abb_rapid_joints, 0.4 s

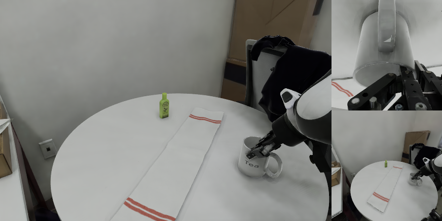R joints -58 52 28 -147 -20 208 -53, 456 -68 81, 46 28 -84, -50 86 1, 9. Camera 97 325 477, 83 -30 -47, -34 -94 0
MoveAbsJ [-58.3,52.4,27.8,-147.1,-20.5,207.9,-53.2], vmax, fine, tool0;
g_MoveTo 9.2;

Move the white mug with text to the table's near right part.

MoveAbsJ [-60.1,54.4,28.9,-147.6,-21.5,210.2,-55.5], vmax, fine, tool0;
g_MoveTo 37.3;
